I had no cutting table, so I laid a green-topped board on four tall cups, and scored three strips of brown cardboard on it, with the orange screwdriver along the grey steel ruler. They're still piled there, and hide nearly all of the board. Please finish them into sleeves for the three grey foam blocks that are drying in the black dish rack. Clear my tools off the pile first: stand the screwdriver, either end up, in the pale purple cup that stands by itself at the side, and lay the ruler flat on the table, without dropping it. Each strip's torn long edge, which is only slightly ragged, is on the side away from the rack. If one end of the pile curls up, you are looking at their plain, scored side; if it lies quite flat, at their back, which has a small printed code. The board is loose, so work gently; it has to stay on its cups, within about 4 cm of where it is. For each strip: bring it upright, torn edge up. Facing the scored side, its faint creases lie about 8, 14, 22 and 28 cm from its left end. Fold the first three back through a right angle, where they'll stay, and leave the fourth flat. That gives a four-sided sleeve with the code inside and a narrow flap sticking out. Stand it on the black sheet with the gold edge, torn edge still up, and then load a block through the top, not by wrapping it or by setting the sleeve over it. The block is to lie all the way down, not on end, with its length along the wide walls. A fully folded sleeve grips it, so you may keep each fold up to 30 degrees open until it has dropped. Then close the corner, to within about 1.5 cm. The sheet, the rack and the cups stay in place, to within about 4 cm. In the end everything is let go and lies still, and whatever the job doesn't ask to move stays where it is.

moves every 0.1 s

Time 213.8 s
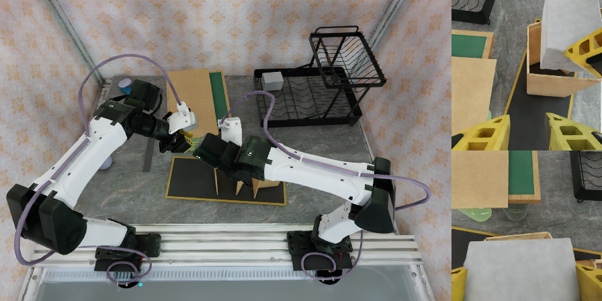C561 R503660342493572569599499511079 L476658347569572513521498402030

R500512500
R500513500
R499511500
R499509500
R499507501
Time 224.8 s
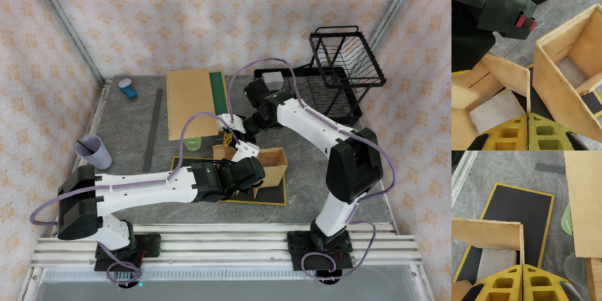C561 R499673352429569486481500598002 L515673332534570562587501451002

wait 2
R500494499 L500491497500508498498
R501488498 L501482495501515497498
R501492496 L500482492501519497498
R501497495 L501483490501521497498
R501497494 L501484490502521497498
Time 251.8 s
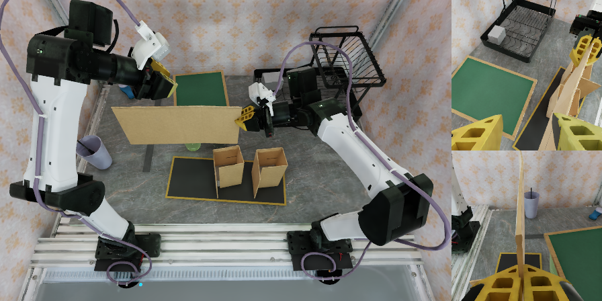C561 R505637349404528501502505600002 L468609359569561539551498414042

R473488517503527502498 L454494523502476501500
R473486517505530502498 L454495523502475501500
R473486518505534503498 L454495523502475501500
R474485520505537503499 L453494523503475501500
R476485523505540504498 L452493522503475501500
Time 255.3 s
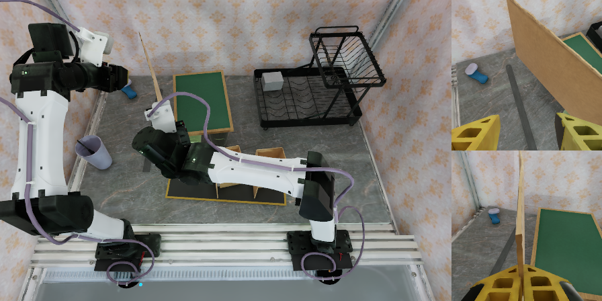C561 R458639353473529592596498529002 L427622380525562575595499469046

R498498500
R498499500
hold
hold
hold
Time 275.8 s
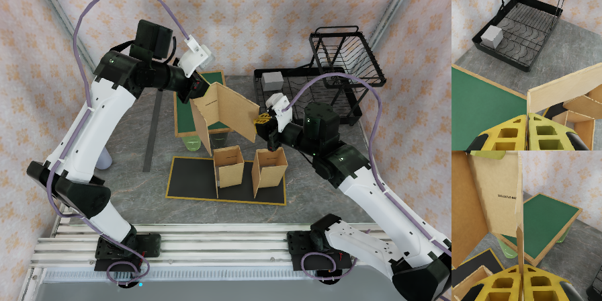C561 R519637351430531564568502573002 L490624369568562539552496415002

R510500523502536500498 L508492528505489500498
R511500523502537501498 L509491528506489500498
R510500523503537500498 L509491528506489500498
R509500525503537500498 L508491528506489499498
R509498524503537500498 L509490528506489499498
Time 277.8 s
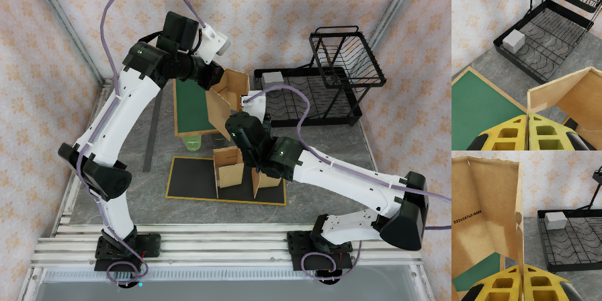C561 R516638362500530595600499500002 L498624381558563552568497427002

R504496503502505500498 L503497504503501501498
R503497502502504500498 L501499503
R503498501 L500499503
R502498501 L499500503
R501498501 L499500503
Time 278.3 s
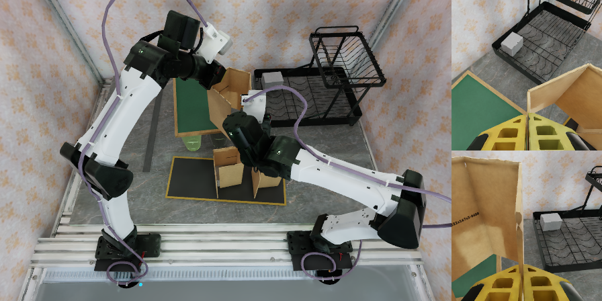C561 R517638362504529596600499496002 L499624381559562551566498425002

L499500503
L499500503
L499500503
L499501502
L499501502
L499501502
L499501502
L499501502
L499501502
L499501502
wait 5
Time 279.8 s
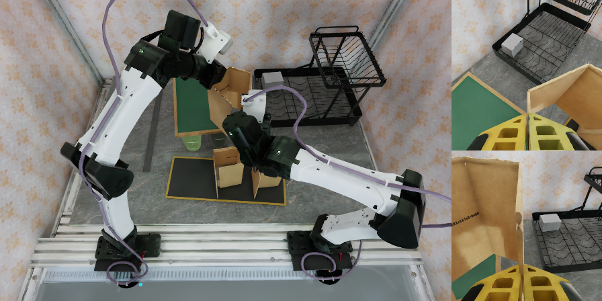C561 R517638362505529596600499495002 L500623381559562552566499425002

R499499498500498500498
R499500496500496500498
R499500496500497500498
R500500496500497500498 L499502500
R500501496499497500498 L499502499
R500501496499497500498 L500503499
R500501496499497500498 L500503499
R500501495499497500498 L499502499
R500501496 L500503499
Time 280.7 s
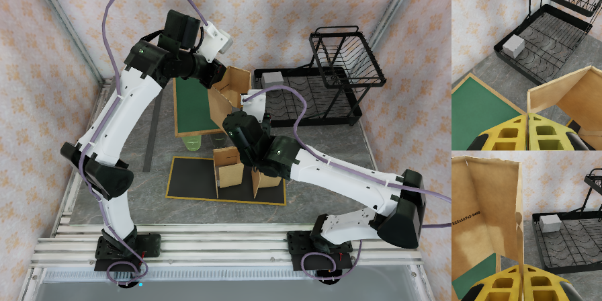C561 R517637362504528596600499496002 L500623382559561552567499425002

R500501496 L500502498
R500501496 L500503499
R500501497 L500503499
R500501498 L500503499
L499502499
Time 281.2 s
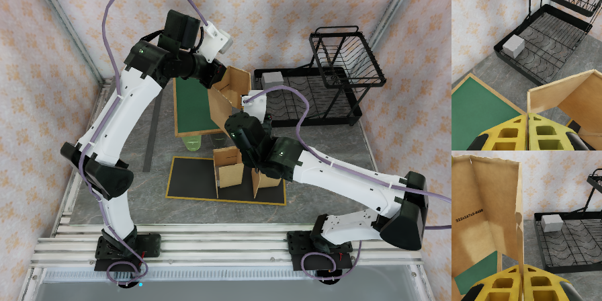C561 R517637361502529596600499499002 L500623382559561552567499426002

L499502499
L500502499
L500503499
L500502499
L500502499
L500502499
L500502499
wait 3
R499501501501503500498
R498500502501506500498
R498500502501506500498
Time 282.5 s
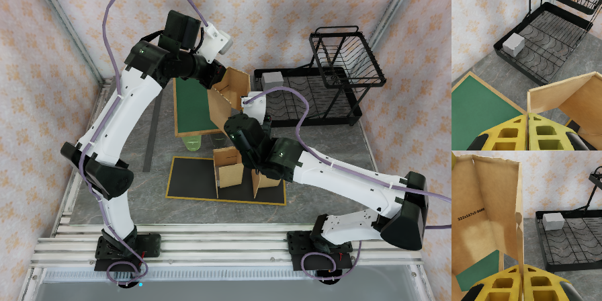C561 R516638360501530596600499499002 L499624382559562552567499426002

R499499504501506500498
R501498505501506499498
R501497505501505499498 L500498499
R501496505502505499498 L500497499
R501496505502505499498 L501497499
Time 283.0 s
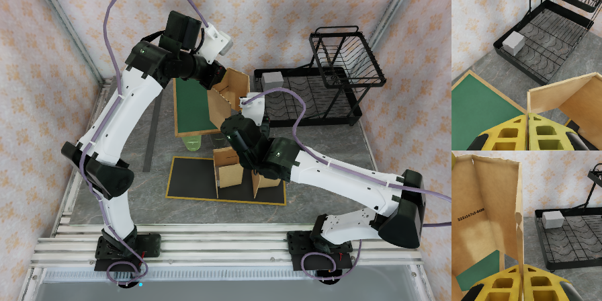C561 R516638361503530595600500497002 L499624382558563552567499426002

R502496504502504499498 L500497499
R502496503501503499498 L501497499
R502497502 L500498499
R502497501 L500498499
R501498501 L500499498
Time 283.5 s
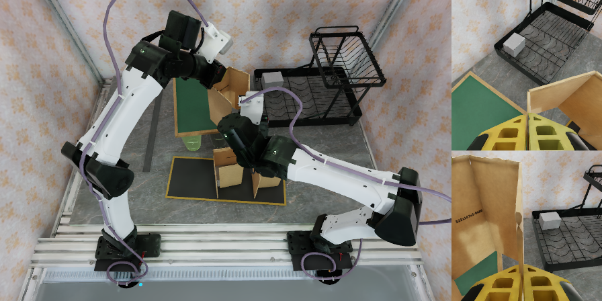C561 R516638361506529595600499494002 L499624382558562552567499426002

R501498500
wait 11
R500499500501500501517
R500499500501500501517
R499500500500499501512
R496502500499498502500 L502493501
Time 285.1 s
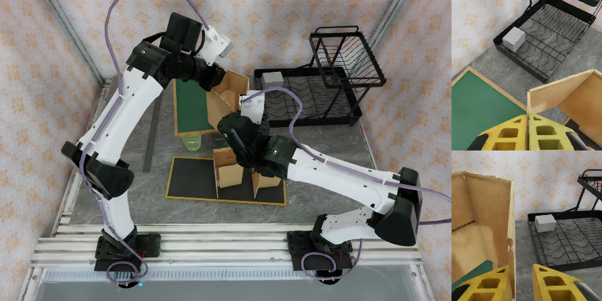C561 R517637361509528596600497492018 L499626381557565551567500426002

R496503500499497502500 L502491502502500497498
R495503500499497502500 L502491502502500497498
R495503489499498502500 L502491501502500497498
R495504478498497501500 L502491501502500497498
R508505469497497501505 L502491501502500497498
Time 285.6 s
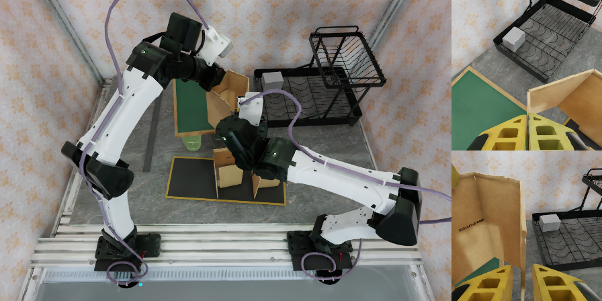C561 R515636358505528596600500495018 L499626381557565551567500426002

R523505465495498499506 L502491501502500497498
R528506475496501498500 L502492501502500497498
R537513487494500495510 L502492501502500497498
R541522496492499492509 L502493501
R547524500489496491505 L501494500
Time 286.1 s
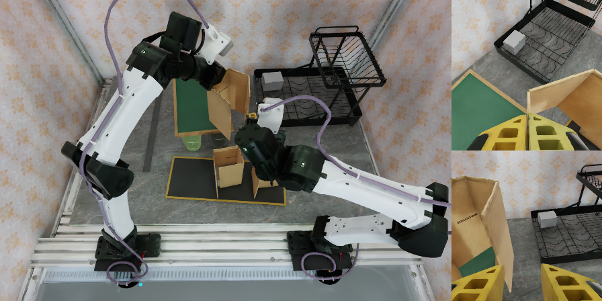C561 R526632352502529596600506496031 L499625382558563552567500426002

R534520500490496492500 L500496499
R530521499489493492510 L492498491500503499498
R529526499488491490510 L483500484500506500498
R538528501486490490505 L475503477499509501498
R527524498488491491500 L483505482500508502498
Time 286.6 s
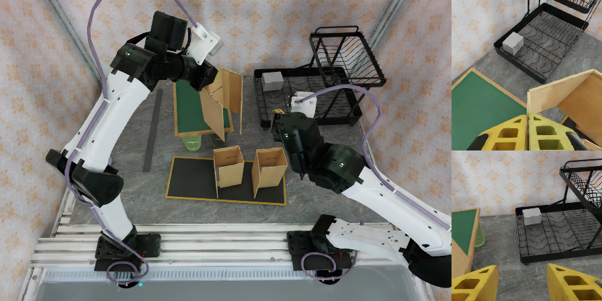C561 R541632353502534594600505496041 L494622379561561551566498425002

R523524497488489493510 L486510482500510502498
R522528498486487492510 L486517480498512503498
R532529500485488493505 L480520477497513504498
R519525497487488494500 L485515483498510504498
R508528502487486495507 L483514476498513503498
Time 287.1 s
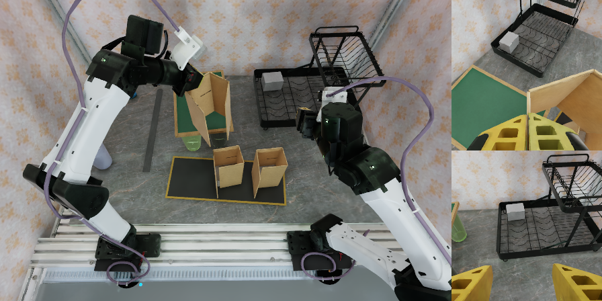C561 R559632355501541591600502498052 L486619372566558547558500419002

R503532510486484496507 L479518470497515504498
R505530512488487497500 L478522471495513505498
R493531519490489499500 L477521469495514505498
R477535527492488500500 L479522466494515504498
R474536534494490501500 L478525466492515504498
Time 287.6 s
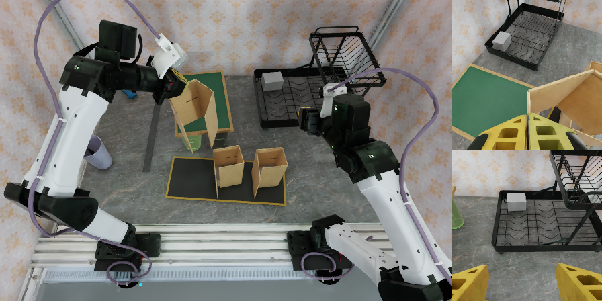C561 R562639361496549587600498505057 L475619364571557542549503413002

R476534538496493501500 L479526467492515504498
R477528539499495502500 L482527466492516503498
R477524541501496502500 L482529466491516503498
R482518530502496502500 L489526471491514503498
R483519531500496502505 L496530476491511502498
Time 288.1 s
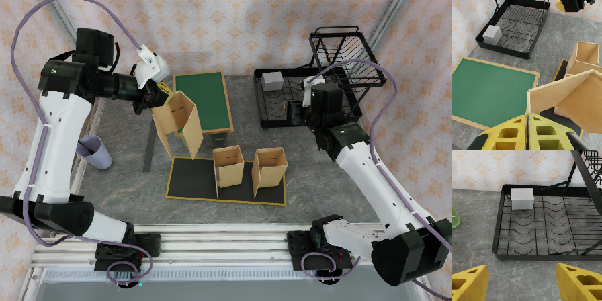C561 R557648375495552585600498507058 L467621358574558534538505408002

R484518534499496502505 L500535480491508501498
R484521542497496502500 L499540483491506501498
R486517547497497502508 L500539489493504501498
R489508548498497503508 L502538494496504500498
R493505549499498503505 L503538497496504500498
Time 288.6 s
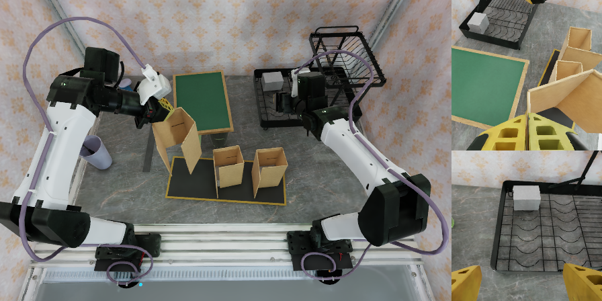C561 R553656391495557582600497508069 L466632353574561528535500407002

R495503535499497503500 L503529498497504500498
R494508534498497502508 L504528499497504500498
R494512536496497502508 L504531497497504500498
R495515545495497502500 L504537495496503500498
R496518532494497502500 L504531495496503500498
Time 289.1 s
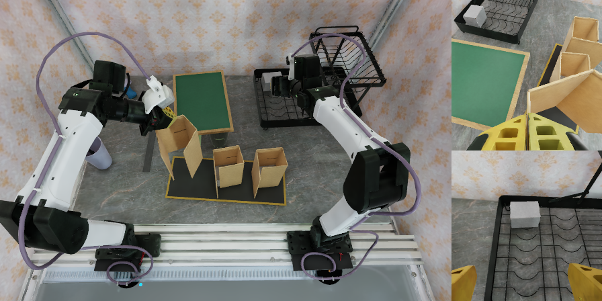C561 R553656407496558582600498507077 L466641354574561528535500406002

R497521529493497501508 L504529496497503500498
R496521531492497501508 L504531496497503500498
R496522540491497501500 L504537495496503500498
R497526528490497501500 L504531494495503500498
R498531525488497500508 L504531495496503500498
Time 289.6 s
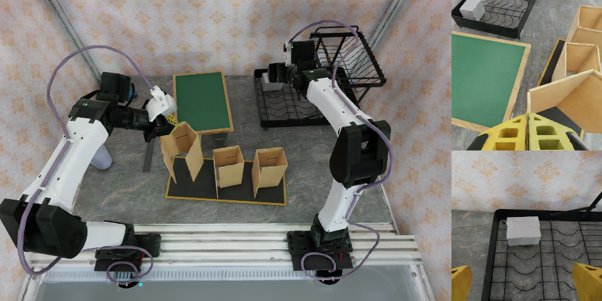C561 R553658421496560580600498507086 L466649355574560529535501406002

R498533526488497500508 L504532495496503500498
R497532536488497501500 L504539493495503500498
R499534523489498501500 L504532493495503500498
R499543518488498501500 L505531493496503500498
R498550516488497500500 L505532494497503500498
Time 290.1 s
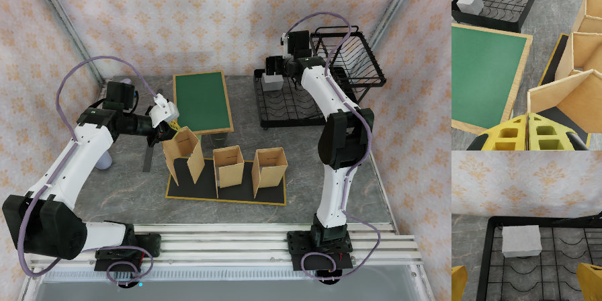C561 R553662433496563577600498507091 L466657356575560529535502406002

R497549523490497501500 L505536493496503500498
R499556518491497501500 L506532493495503501498
R499558511491498501500 L506526494495503501498
R499552508493498502500 L506523494495503501498
R497546509495498502500 L504525493494503501498
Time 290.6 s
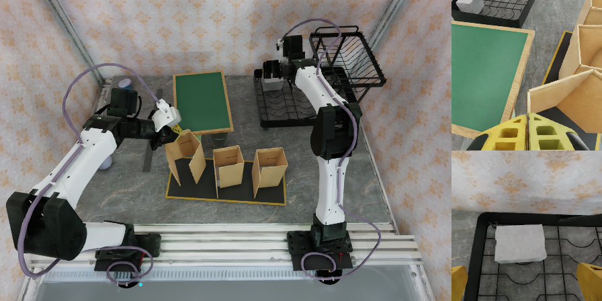C561 R553674439497567574600497507091 L467661357575559530535504406002

R497543509496498502500 L504526492492503501498
R498539507496498502500 L504526491492503501498
R498533505496498502500 L504528492491503501498
R499529503496498502500 L505531492491503501498
R499526502496498502500 L505533493491503501498
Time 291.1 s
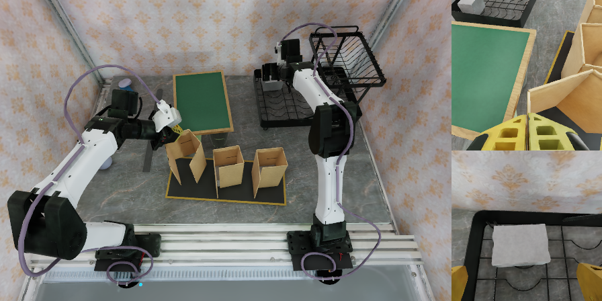C561 R552678441497568574600497507091 L467663357575558531535506406002

R499526501496498502500 L506534493490503501498
R499526501496498502500 L506533493490503501498
R499526501496498502500 L506533493491503501498
R499525500496498502500 L505531492491502501498
R499519499497498501500 L505529491490502502498
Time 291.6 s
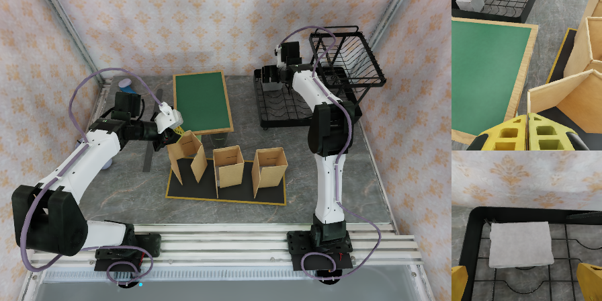C561 R553683442495569572600499508091 L467666358575558531534506406002

R499511498 L504526490490502502498
R499503499 L504526490490502502498
L503525490490502502498
L503525490490502502498
L502523491491501502498
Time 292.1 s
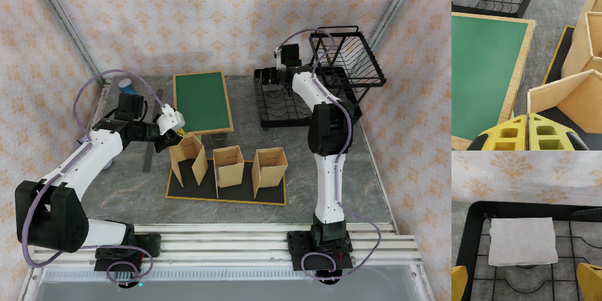C561 R552685442494569572600499509091 L468669358575559528533503406002

L501516492493501501498
L500508494496501501498
L499504496
L499502496
L499502497
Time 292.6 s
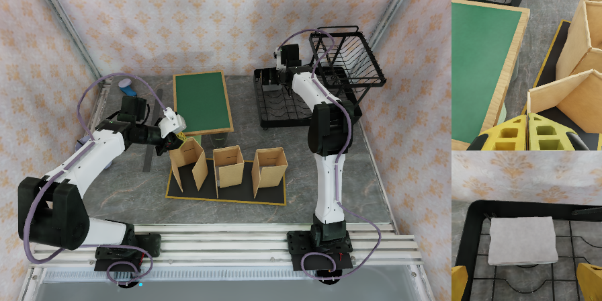C561 R552685442494570572600499509091 L469672356575561525533499405002

L500501499
hold
hold
hold
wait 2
R499502503 L500499501501500500522
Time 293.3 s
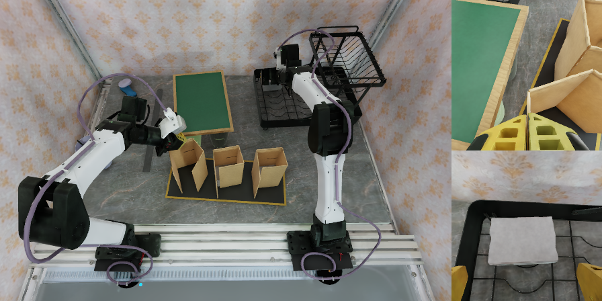C561 R552685442494570572600499509091 L469672356575562524532498405005

R499504507501500501500 L500499501500500500522
R498507510 L500499501500500500516
R498509514502500501500
R498508517504500501500 L497487499
R498502519505500501500 L494476498
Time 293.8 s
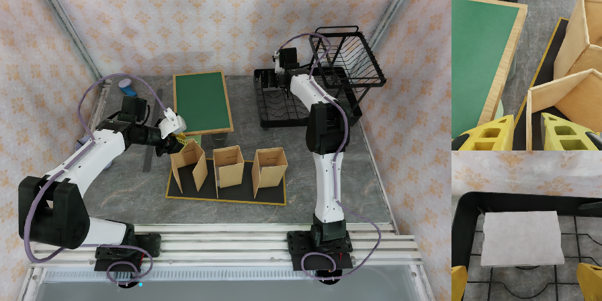C561 R552691443494571570600499509091 L468672355575562523532497405023

R498498519506500501500 L490465498
R497496520506500501500 L487460497
R497499518505500501500 L475468490501499501500
R498502517504500501500 L465476483499500503500
R498500514504500501500 L472483482499501503500
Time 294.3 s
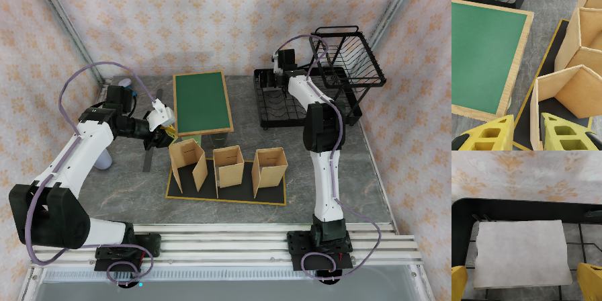C561 R552694447494570571600499509091 L460663356572565525534497406023

R498500513504500501500 L472484481499502503507
R498498513504500501500 L474486479499503503507
R498497514504500501500 L471486480500502503500
R498495513504500501500 L480488484
R498496512503500501500 L486489484500503502500
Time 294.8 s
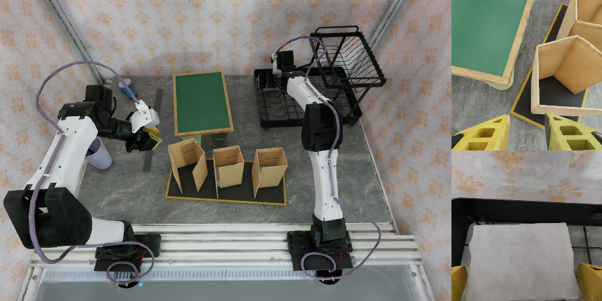C561 R552697449494569572600499509091 L450662352569569523534497406030

R498496511503500501500 L488489486
R498496510503500501500 L485488488501501501500
R499498508 L486491490500500501500
R499498508 L489492490
R499498508 L491491491500501501500
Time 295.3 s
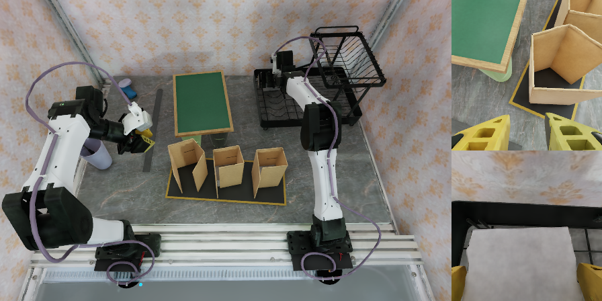C561 R552697450494569572600499509091 L445660349568570522532498405030

R499497508 L490492492
R499496509 L490493492499500501500
R498496509503500501500 L491495493
R498495509503500501500 L494496494
R498495508 L496496495
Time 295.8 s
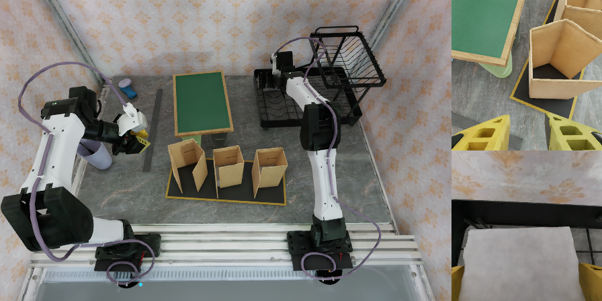C561 R552698450494569572600499509091 L442659348567571522531499405030

R499494508503500501500 L497496496
R498494507 L497496497
R499494507 L497497497
R499495506 L497497498
R499497504 L498498498
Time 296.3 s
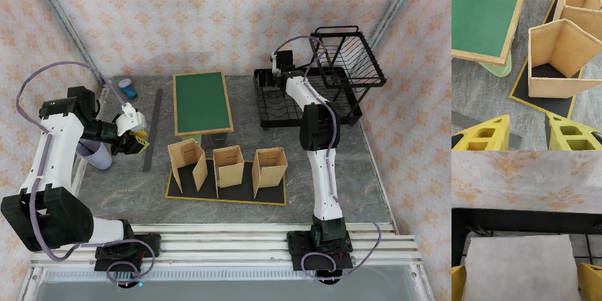C561 R551697451494568573600499509091 L442658347567571522532499405030

R499498502 L499499498
hold
hold
hold
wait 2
R500500500500500500495
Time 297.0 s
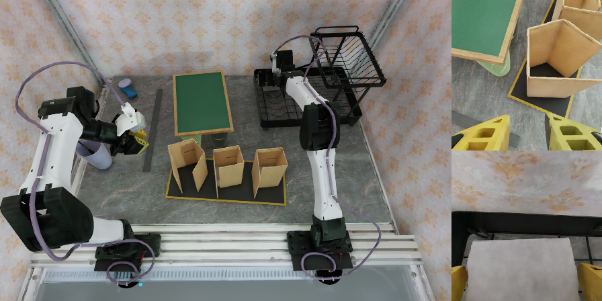C561 R551697452494567574600500509091 L442658347567571521532498405030

R500501500500500500495
R500500500500500500494
R500500500500500500494
R500500500500500500494
R500501500500500500494
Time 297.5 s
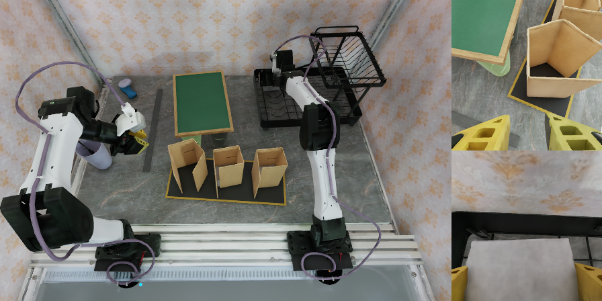C561 R551697452494567574600500509081 L442658347567571521532498405030

R500501500500500500494
R500501500500500500494
R500500500500500500494
R500501500500500500495
R500500500500500500495
R500478495500500500507
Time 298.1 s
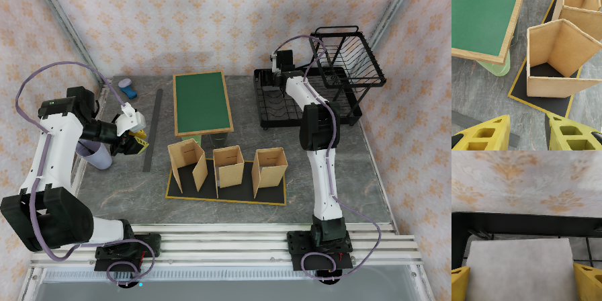C561 R551697452494567574600500509078 L442658347567571521532498405030

R501456491
R501436485
R501418480
R501427481
R501426468
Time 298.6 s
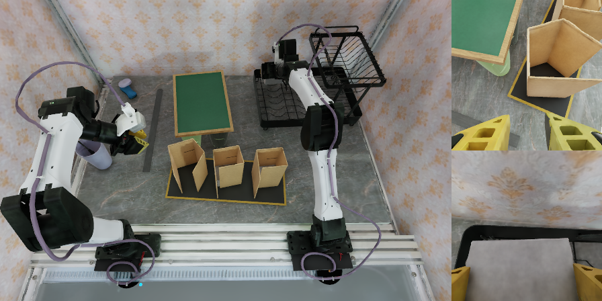C561 R551683451493567574600500509078 L442658347567571521532498405030

R502434454
R502447443
R501453443
R501460446
R499471462
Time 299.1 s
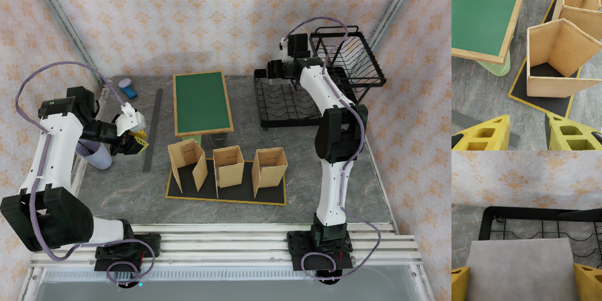C561 R554669433493569572600500509078 L442658347567571521532498405030

R498472464
R497470461
R497468451
R497465463504501500500
R498462463505501500500
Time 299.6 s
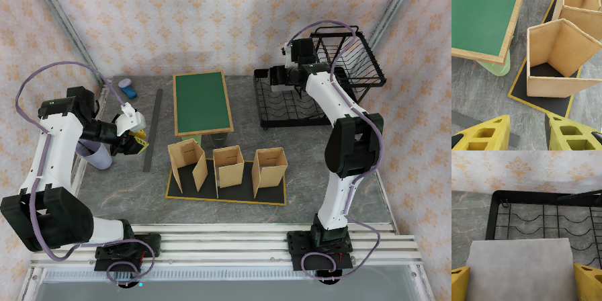C561 R553664421492569572599501510078 L442658347567571521532498405030

R500466459504501500500
R502473449
R501475460
R501474459502502499500
R502478455500503498500
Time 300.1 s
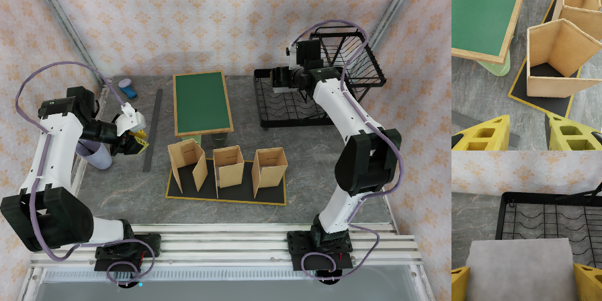C561 R553656410491566575599502511078 L442658347567571521532498405030

R503481445498503498500
R500480441498501498500
R497481440
R495486442498500497500
R489494444497499497500
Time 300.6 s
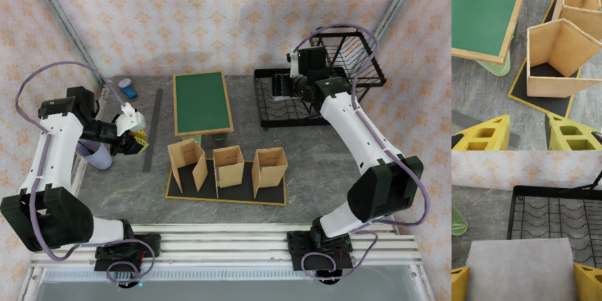C561 R549647394488564576599502514078 L442658347567571521532498405030

R486499445496498497500
R483501446496497497500
R483501447497496497500
R484501448498497497500
R485501448498497497500
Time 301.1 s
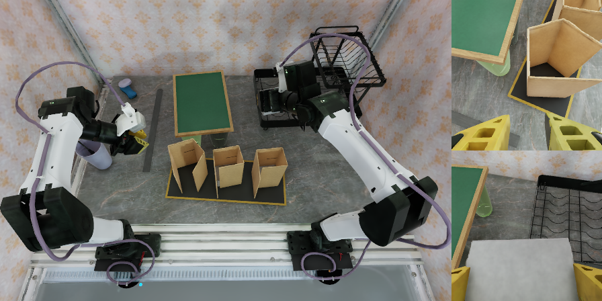C561 R536646379480565574597502524078 L442658347567571521532498405030

R494502461498500497500
R495503462498500496500
R493504461498500496500
R486504454498498496500
R483503453498498496500
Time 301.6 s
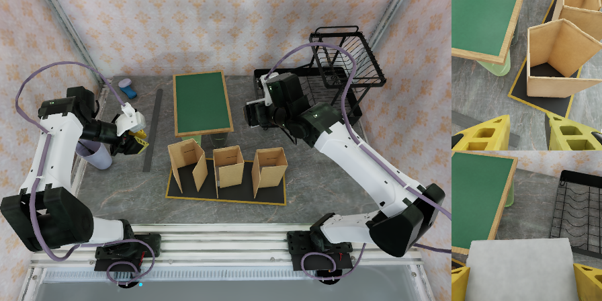C561 R525645367474565571595502532078 L442658347567571521532498405030

R485503456498500496500
R487504459499502496500
R487503462499504496500
R486501466500507496500
R485501469500508496500
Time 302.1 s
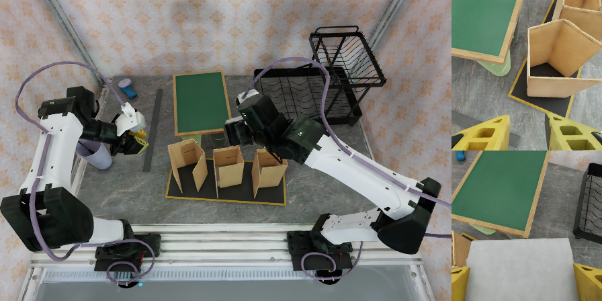C561 R510646352470566568592503538078 L442658347567571521532498405030

R483500474501509496500
R483500477501510496500
R483499478502510496500
R495498486502510497500
R495498486502509496500
